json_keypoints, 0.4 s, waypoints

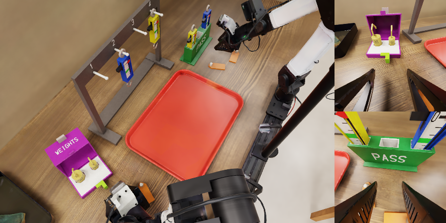R 317 -350 65, 70 12 -70, 14 -99 -2, 51. L 319 356 46, 88 -23 -43, -26 -96 -2, 65. Camera 110 415 794, 26 -44 -86, -86 -51 0
{"right": {"points": [232.3, -363.7, 149.3, 311.6, -314.8, 65.9, 321.5, -384.8, 64.3]}, "left": {"points": [214.1, 383.4, 97.7, 307.9, 315.3, 45.4, 330.2, 396.9, 47.4]}}

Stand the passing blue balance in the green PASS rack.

{"right": {"points": [251.3, -340.2, 185.0, 302.6, -295.9, 79.7, 321.4, -364.9, 84.2]}, "left": {"points": [217.9, 379.1, 90.4, 309.1, 306.4, 39.1, 334.1, 388.0, 38.9]}}
